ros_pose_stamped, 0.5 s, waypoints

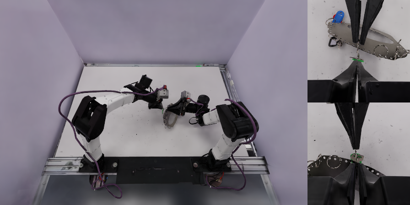R 298 -88 107, 19 98 -6, 98 -19 -5, 2. L 305 -40 114, -8 -83 -56, -100 6 6, 3. Camera -110 11 854, 52 -1 -86, -1 -100 0
right_pose: {position: {x: 0.2981, y: -0.0882, z: 0.1072}, orientation: {x: -0.574, y: -0.449, z: -0.516, w: 0.451}}
right_gripper: {position: 0.0021}
left_pose: {position: {x: 0.3052, y: -0.0404, z: 0.1145}, orientation: {x: 0.615, y: -0.632, z: 0.304, w: 0.360}}
left_gripper: {position: 0.0029}

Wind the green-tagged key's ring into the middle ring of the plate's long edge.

right_pose: {position: {x: 0.2979, y: -0.0875, z: 0.1065}, orientation: {x: -0.575, y: -0.448, z: -0.514, w: 0.452}}
right_gripper: {position: 0.0000}
left_pose: {position: {x: 0.3069, y: -0.0430, z: 0.1139}, orientation: {x: 0.616, y: -0.630, z: 0.308, w: 0.358}}
left_gripper: {position: 0.0000}
